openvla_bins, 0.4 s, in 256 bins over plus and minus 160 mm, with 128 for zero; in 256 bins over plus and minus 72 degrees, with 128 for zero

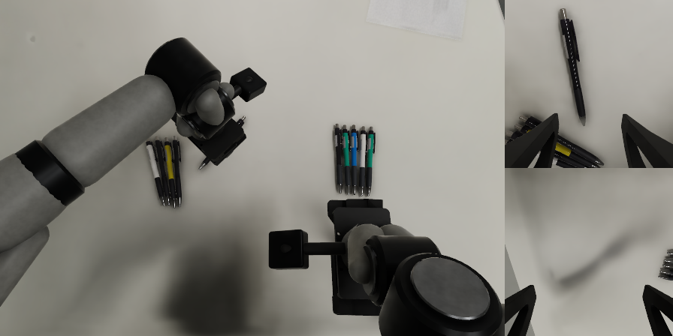R 129 126 493, 1 35 94, 2 -94 35, 89. L -62 -45 628, 8 25 97, 70 68 -23, 53. Camera 651, 0 -34 -94

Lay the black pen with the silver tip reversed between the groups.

128 128 128 128 128 128 252 127 126 136 129 128 125 117
